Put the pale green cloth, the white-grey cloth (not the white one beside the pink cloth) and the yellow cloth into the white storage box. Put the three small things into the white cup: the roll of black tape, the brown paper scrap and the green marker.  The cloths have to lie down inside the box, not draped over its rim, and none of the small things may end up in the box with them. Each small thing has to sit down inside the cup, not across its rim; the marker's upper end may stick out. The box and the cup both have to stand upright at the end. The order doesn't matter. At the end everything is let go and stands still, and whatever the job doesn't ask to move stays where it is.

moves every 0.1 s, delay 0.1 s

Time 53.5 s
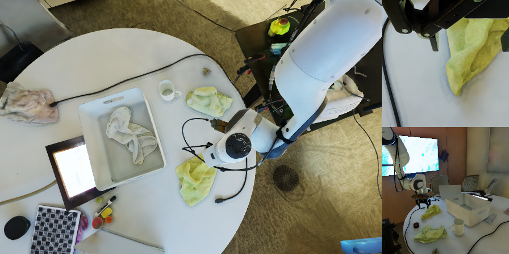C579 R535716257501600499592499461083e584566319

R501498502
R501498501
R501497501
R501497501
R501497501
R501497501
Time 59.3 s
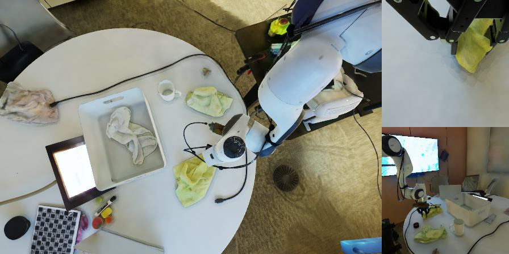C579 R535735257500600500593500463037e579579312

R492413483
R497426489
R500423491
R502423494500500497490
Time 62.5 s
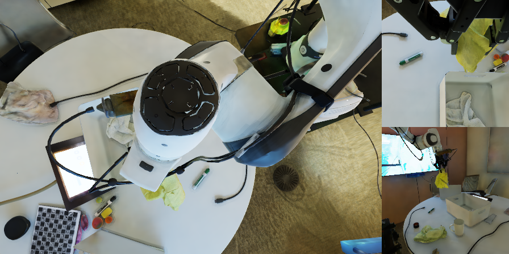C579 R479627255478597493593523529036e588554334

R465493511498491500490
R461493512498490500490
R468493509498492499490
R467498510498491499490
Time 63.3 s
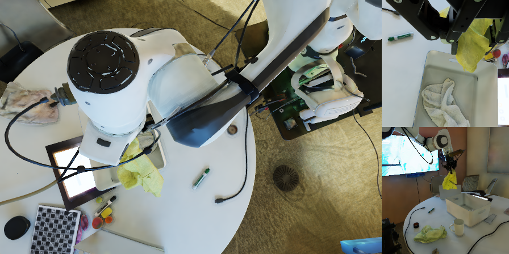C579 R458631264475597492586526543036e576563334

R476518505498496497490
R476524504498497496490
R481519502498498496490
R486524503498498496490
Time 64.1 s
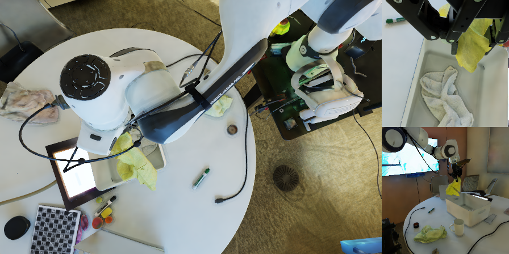C579 R447650269480598493586521547036e566577332

R491526508498499497490
R488530510498499497490
R489522508498499498490
R486521513498499499490
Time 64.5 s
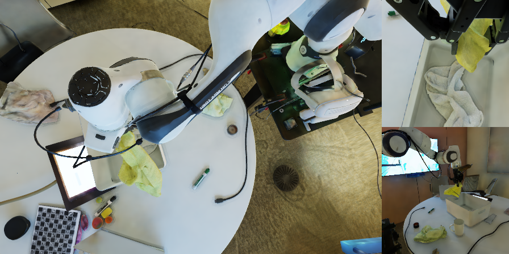C579 R446662273483598495587517547036e563583332

R484520518497499499490
R482521524497498500490
R484515520497498500490
R484517520497499500490
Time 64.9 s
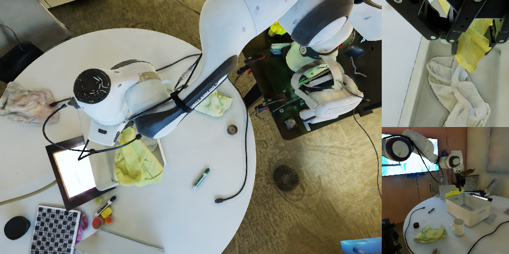C579 R443671279484599496587516547036e560588333

R485519520
R484522522
R486517518497499500490
R486520517497499501490
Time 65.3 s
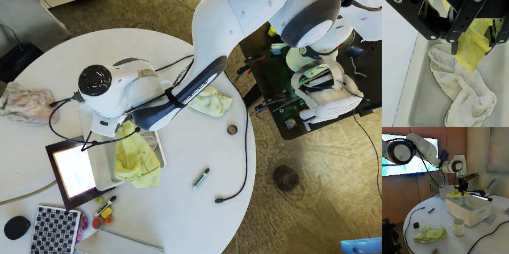C579 R439680286485599497587515547036e558592335

R486523516497499502490
R485527517496499503490
R488521513496499503490
R489524515496499503490
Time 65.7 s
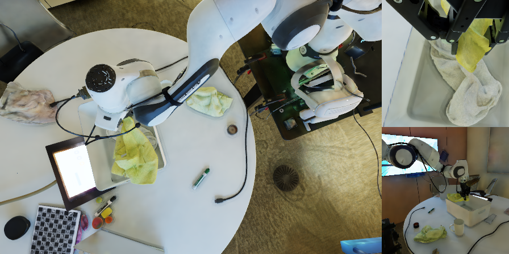C579 R436690292483599497586516547036e555596337

R490526515497499503490
R491525515497499502490
R492524515497499502490
R492519513497499502490
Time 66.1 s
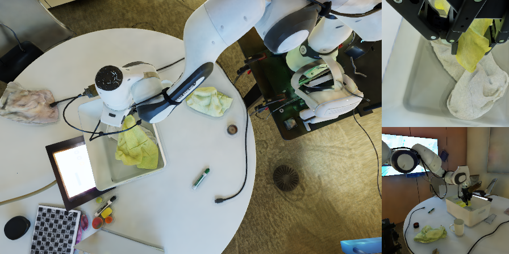C579 R434701296481598496586519548036e554601339

R492514511497499502490
R493508508497499502490
R493504506497500502490
R493501505
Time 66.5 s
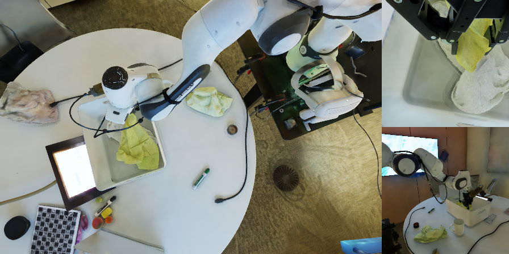C579 R433708300479598496586520548036e553605340

R493500504
R493499504
R493499504
R492498504
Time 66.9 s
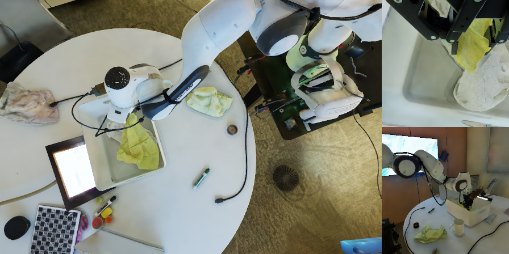C579 R433711301479598496586520547036e552607340

R492498504498499502490
R492496502498499502490
R493494501
R493492500
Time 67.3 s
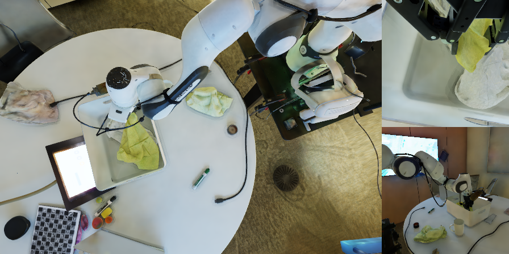C579 R432713302479598496585521548036e552608341

R493491500
R493490500
R494490501
R495492501
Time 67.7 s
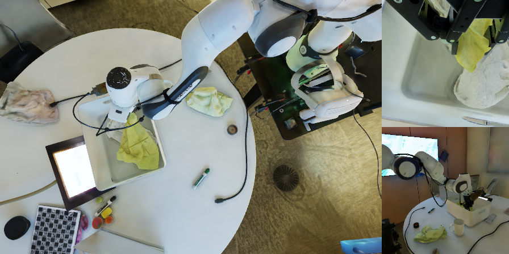C579 R432713302478597495585522548036e552609341

R497494500
R500497499
R502498498
R503499497
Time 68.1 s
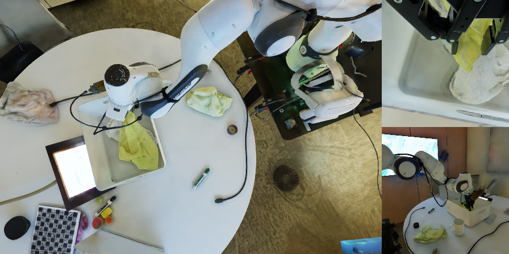C579 R430711303477597495585523548036e552609341

R502499498
R502499499
hold
hold
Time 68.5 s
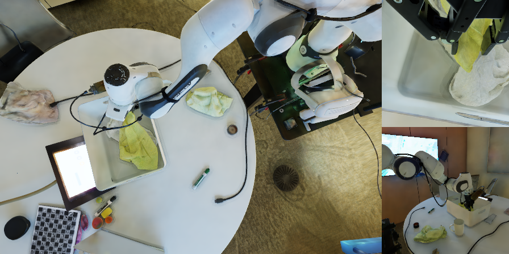C579 R430711302477597494585523548036e552608341

hold
hold
hold
hold
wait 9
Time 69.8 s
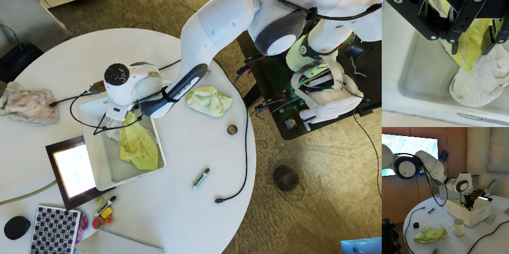C579 R431711302477597494585523548036e552608341

hold
hold
R500501500500500500529
R500501500500500500529
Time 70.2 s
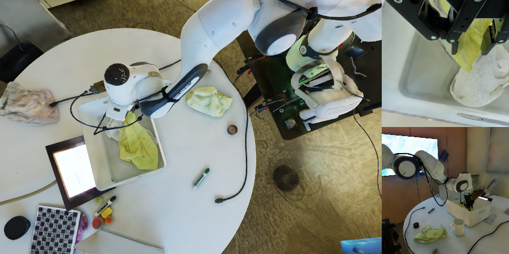C579 R431711302478597494585523548036e552608341

R500500500500500500529
R500500500500500500521
R499500500500500500513
hold
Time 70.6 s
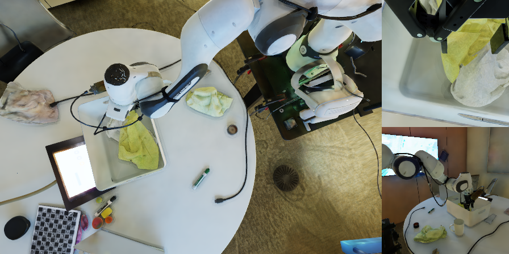C579 R431711302478597494585523548062e552608341

hold
hold
hold
hold
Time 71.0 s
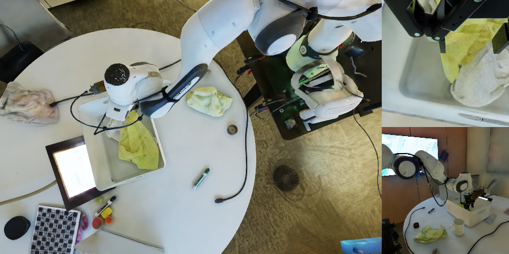C579 R431711302478597494585523548064e552608341

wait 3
R504488501500498499500
R508475502500496498500
R519455506501493497500
R530439509503491495500
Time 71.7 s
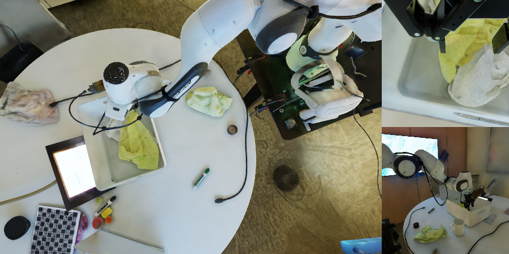C579 R430708302477597493584523550064e552605342

R547434514504488494500
R560434518505487493500
R554456517504490494500
R557473519504492494500
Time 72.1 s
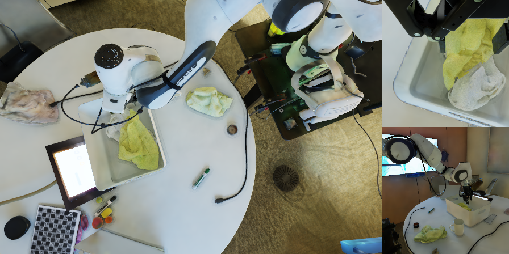C579 R437690303481598492579520558064e556588345

R557487520504492495500
R559493521504492495500
R547495517503494497500
R546496517502494499505
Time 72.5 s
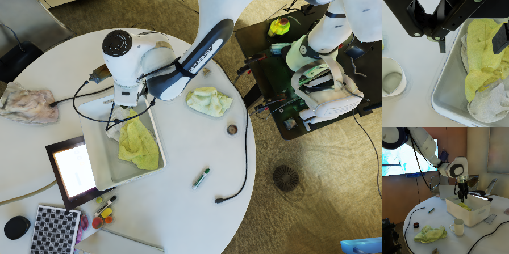C579 R451684307487599493575514565064e563574348

R546498518502494500505
R551500519502493500500
R541500516502495500500
R542502517502494500500
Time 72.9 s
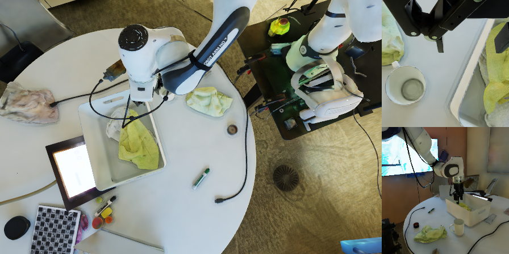C579 R463685311490599494571511569070e568565351

R543504517502493500500
R547507518502492500500
R538505515502494501500
R538507516502494501505
